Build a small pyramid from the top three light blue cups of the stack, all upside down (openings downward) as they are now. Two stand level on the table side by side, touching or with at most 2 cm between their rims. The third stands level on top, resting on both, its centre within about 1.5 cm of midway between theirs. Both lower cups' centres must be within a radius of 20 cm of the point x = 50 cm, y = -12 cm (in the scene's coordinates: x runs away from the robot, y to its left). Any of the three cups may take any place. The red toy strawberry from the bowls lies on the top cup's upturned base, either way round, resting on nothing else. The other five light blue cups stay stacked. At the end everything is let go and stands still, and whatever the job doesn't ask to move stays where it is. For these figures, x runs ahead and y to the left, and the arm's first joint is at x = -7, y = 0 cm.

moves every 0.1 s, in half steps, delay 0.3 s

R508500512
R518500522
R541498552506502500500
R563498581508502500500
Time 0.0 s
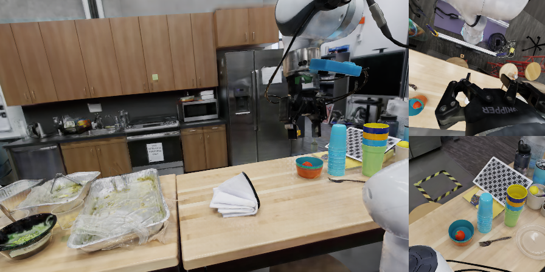C514 R559544380497596474413484453087e606481288

R589494617514502503500
R606492640517502503500
R618490656520502503500
R622490660521504502500
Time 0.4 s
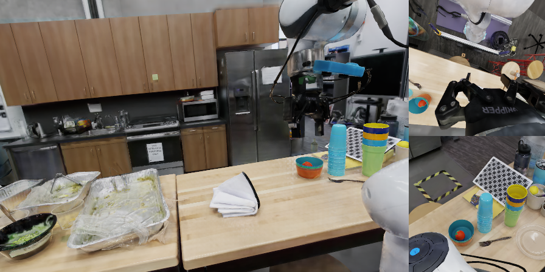C514 R565545386496597476412486455087e606480289

R623490664523504501500
R623490664524504499500
R625490666527504499500
R626492664527504499500
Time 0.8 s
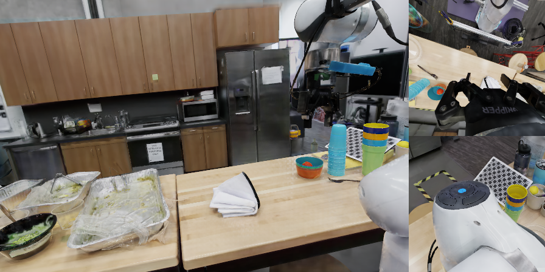C514 R581545407493599488411488456087e604476297

R629492664527504499500
R630492666526504498500
R630490666524504499500
R628490669523504501500
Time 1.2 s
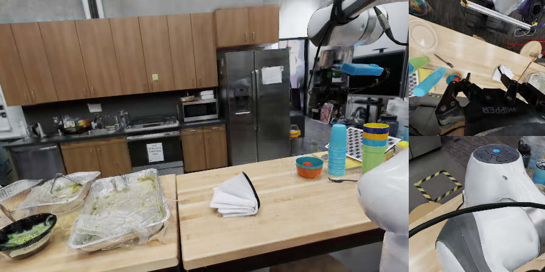C514 R599544430490599502409492458087e602472308

R625494671520504500500
R625496674518502499500
R623508676514500498500
R623518676510500496500
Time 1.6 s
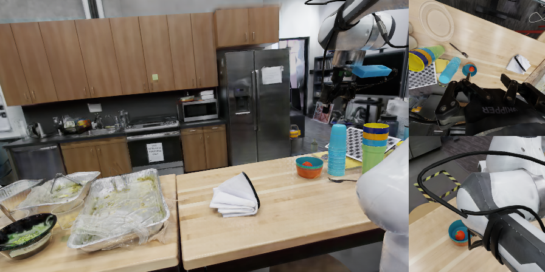C514 R618543451490598516408497461087e601470324

R609538655506498494500
R597556637503498494500
R567558596500496494500
R544550566500496494500
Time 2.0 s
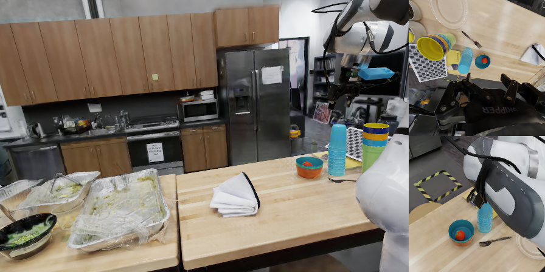C514 R635545473488596523407497463087e597471346

R525524540
R514500526
R509486519506496500500
R508482514506498500500
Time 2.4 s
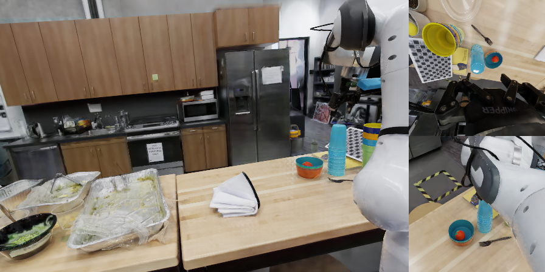C514 R644556485490597522407499463087e595477364

R508488509
R504496504
hold
R499506501
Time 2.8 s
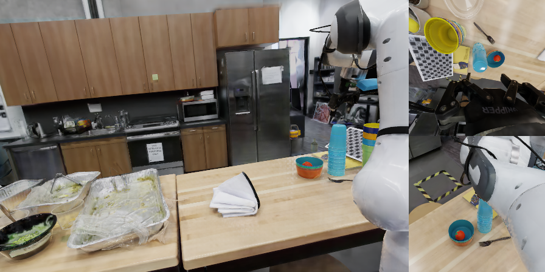C514 R645555487491597524407500463087e595478366

R500506500
hold
hold
hold
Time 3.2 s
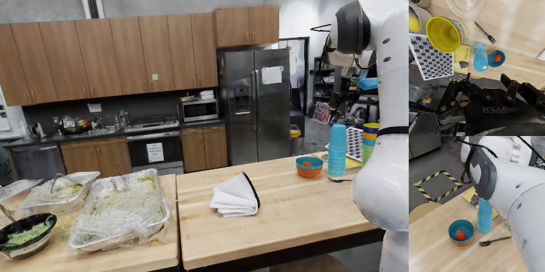C514 R645555488491597524407500462087e595478366

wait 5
R500512503
R503526506
R507560510
R511588514
R512596513
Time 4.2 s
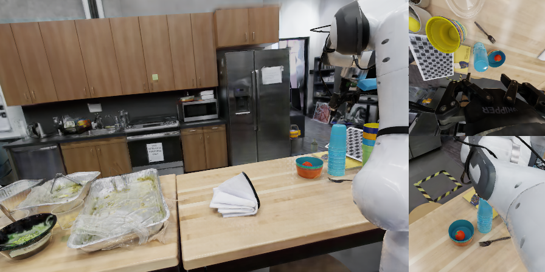C514 R645555488491597524407500462087e595478367

R507594507
R501574504
R497556500
R496532498
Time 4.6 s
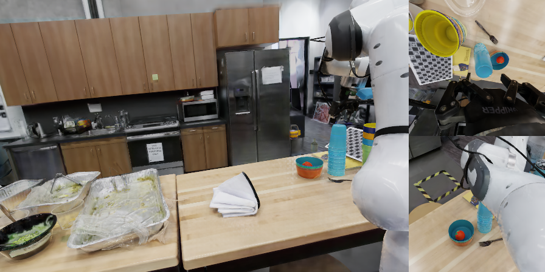C514 R647566490490597523407500462087e595481371

R496516498
R496506498
R494502497
R494502497
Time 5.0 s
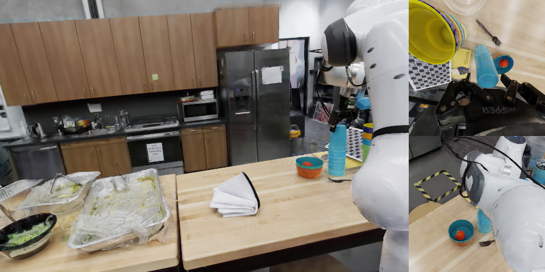C514 R647574490491597522407500462087e594483375

R494502497
R493502496
R493500496
R494496494
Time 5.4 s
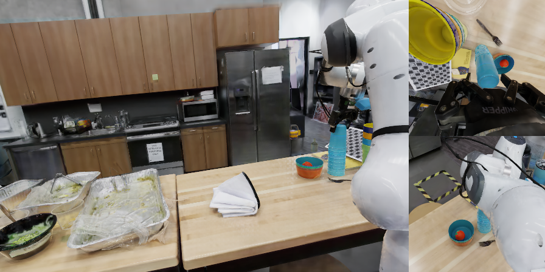C514 R647575490491597523407500462087e594483375

R496494496
R499496496
hold
hold
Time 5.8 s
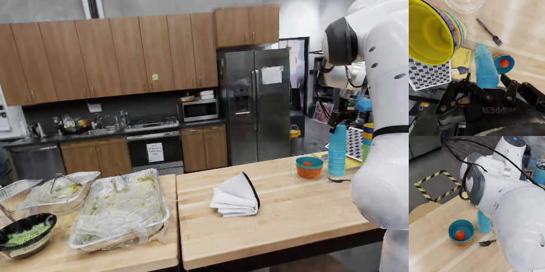C514 R647575490491597524407500462087e595482374

hold
R501502501500498500460
R501502501500498500460
R501500501500500500460
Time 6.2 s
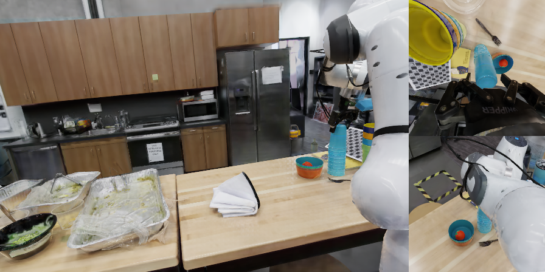C514 R646575490490597524407500462087e595482373

R501500501500500500460
R500500503500500500460
R500500503500500500460
R500486503500500500460
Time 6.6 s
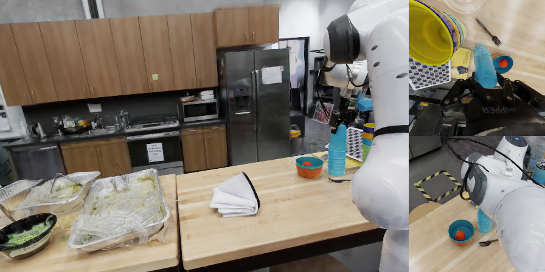C514 R646575490490597524408500462059e595482373

R500474503500500500460
R500452503
R501434501
R500404497
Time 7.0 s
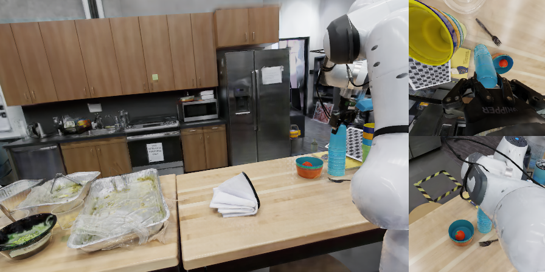C514 R646574490490597524408500462054e595482373

R502382493
R500362489494502500490
R499350484492504500490
R465372464492504500490
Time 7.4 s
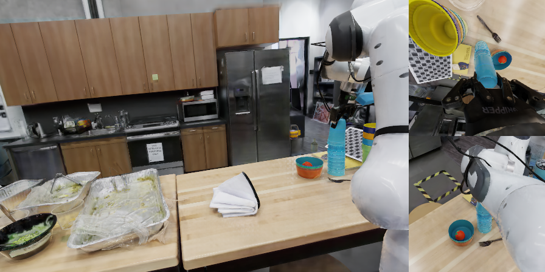C514 R646566491489596527408501460054e595480371

R433398445490506498490
R389436421492506497490
R352466400492506497490
R332490384492504500490
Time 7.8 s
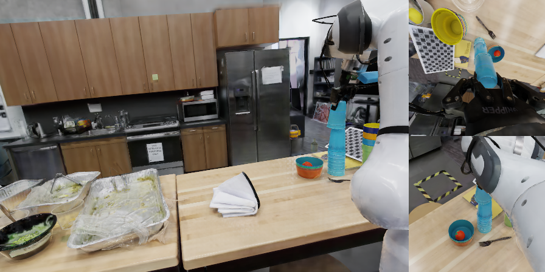C514 R644545490488595527408500460054e596477365

R326504378
R330518374
R336530374
R344550377
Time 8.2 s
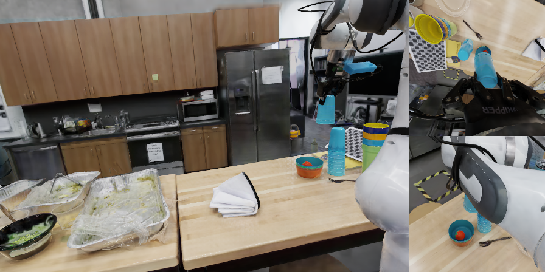C514 R623538480490597524408500460054e595471349

R353566383501506499490
R371598394501506499490
R385622405501506499490
R414650424501506499490
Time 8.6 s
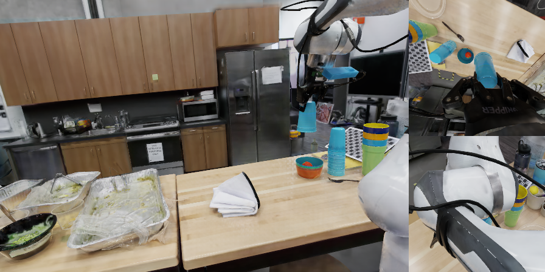C514 R596542464489597523409499459054e597469330

R438670441500506497490
R468684461500506497490
R486690477500506497490
R497678491500506497490
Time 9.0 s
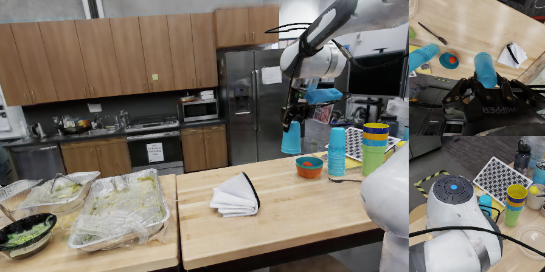C514 R577560452488596524409499459054e598469322

R501664501499506499490
R503628509
R504598513
R504568513
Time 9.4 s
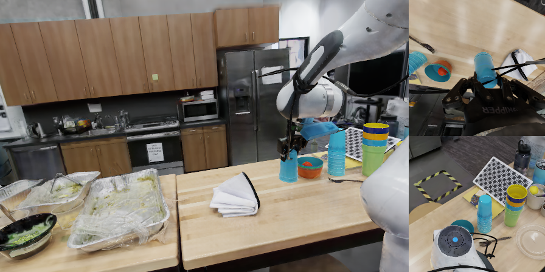C514 R574586447489596525408500460054e595469329

R504548513
R504528510
R504516510
R503508509
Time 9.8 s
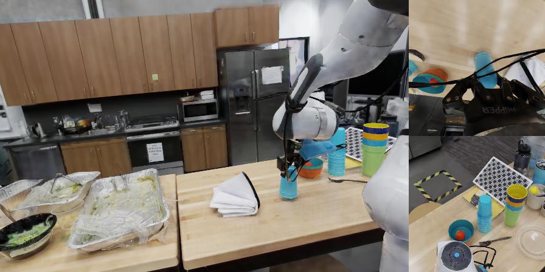C514 R574601447490596525408500462054e591469340

R503504509
R503504509
R503504509
R503504509
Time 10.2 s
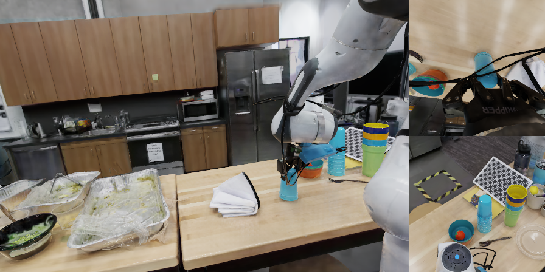C514 R574603447490596525408500461054e590469343

R500504508
R500502508
R500502506
hold
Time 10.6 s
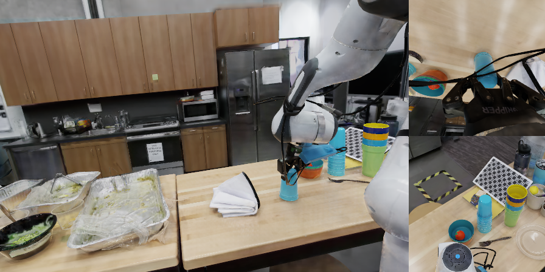C514 R574604447490596524408500462054e590469343

hold
hold
hold
hold
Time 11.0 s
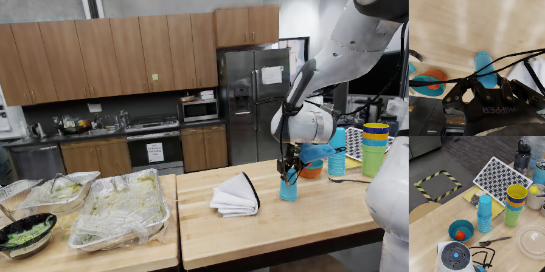C514 R574604448490596524408500462054e589470344

R500498497499500501534
R500498497499500501534
R500498497500500500534
R499498499500500500525
R499484499500500500516
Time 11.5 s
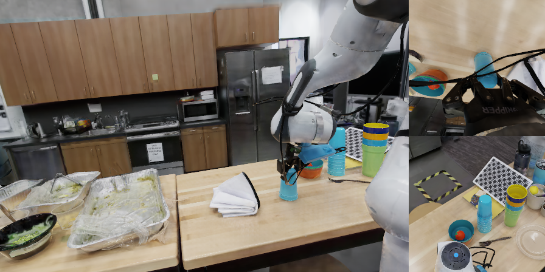C514 R574604448490596524408500462058e589470344

R499472499500500500507
R499436496
R502404493
R518362499
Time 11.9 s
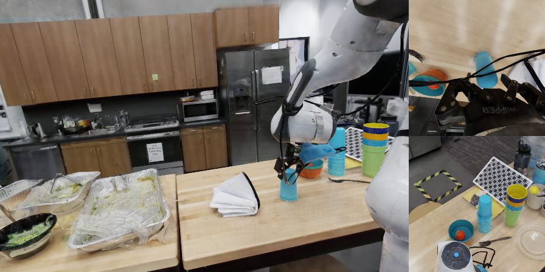C514 R574604449490596525408500462088e590470344

R535332505
R572332523
R600344538
R629380554496504496500
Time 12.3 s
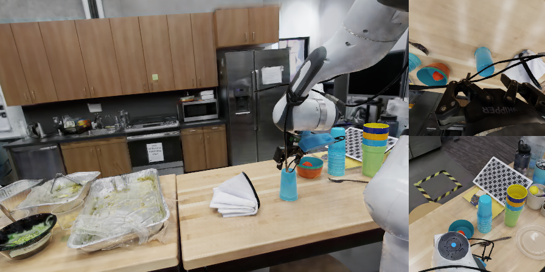C514 R574591450489596525408500460087e593469337

R648412569494502494500
R661446582494500494500
R665468592494500494500
R665490600493500496500
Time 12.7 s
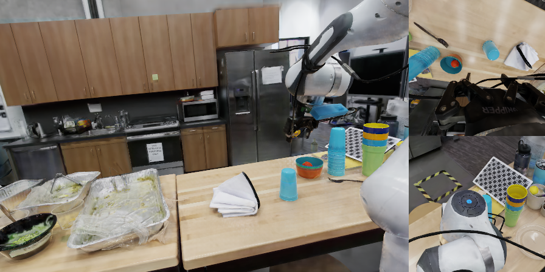C514 R588567457487596526408498462087e598469327

R664500606492500494500
R663510610492500494500
R664516611492500494500
R648520603492498494500
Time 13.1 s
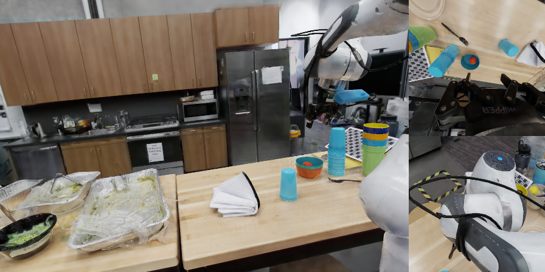C514 R612560468487595527407499462087e598469337

R632524592492498494500
R600522573492498494500
R574518554493500496500
R544512535494500497500
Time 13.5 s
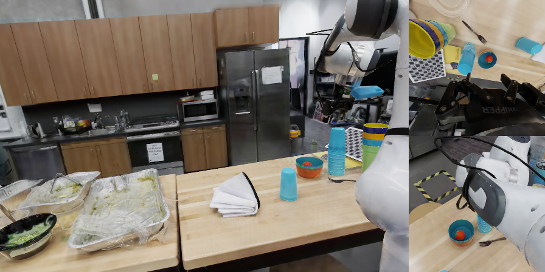C514 R635560482488596527407499462087e595473356

R524506519
R513504507
R507502502
R507504499
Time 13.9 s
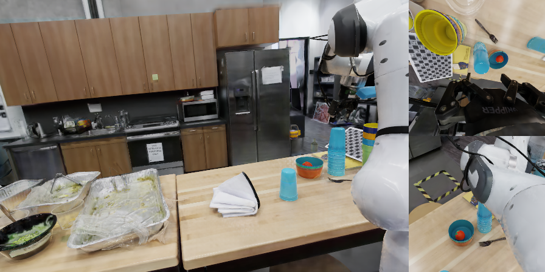C514 R645562489491596525408501462087e595479369

R509504497
R507506499
R506506500
R501504501
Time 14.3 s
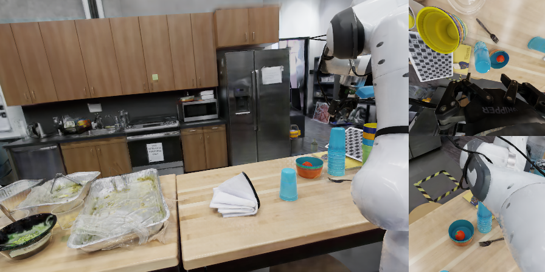C514 R646562490491596525408501461087e595480370

hold
hold
hold
hold
